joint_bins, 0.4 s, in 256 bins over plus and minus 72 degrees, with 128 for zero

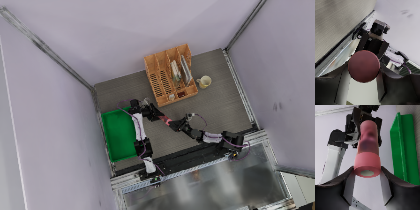R joints 56 105 39 66 21 97, 293 88 184, 81 58 0, -8 11 -99, 44. L joints -3 124 104 -76 65 -14, 362 129 181, -9 -90 -42, 31 -43 85, 40. Camera 175 221 1534, 19 -6 -98, -30 -95 0

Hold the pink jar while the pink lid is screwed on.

128 129 128 129 129 128 0 127 128 128 127 128 128 0
